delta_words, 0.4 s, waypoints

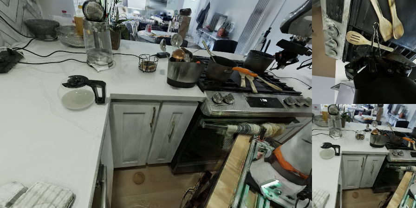R 864 234 831, 16 98 15, -47 -6 88, 3. Camera 379, 10 63 77, 99 -15 0

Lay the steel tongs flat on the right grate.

R right 48 down 45 away 40 cw 1 tipright 2 close 3
